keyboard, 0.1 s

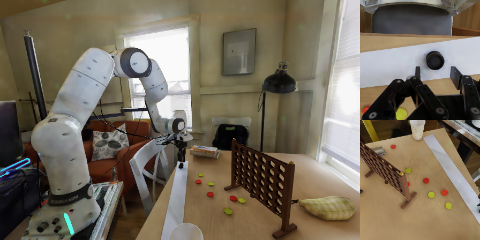R -7 454 881, 1 100 -1, 22 1 98, 53. Camera 492, -1 19 98, 100 5 0

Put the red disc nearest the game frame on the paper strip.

> d15 r1 s22 q1 l2
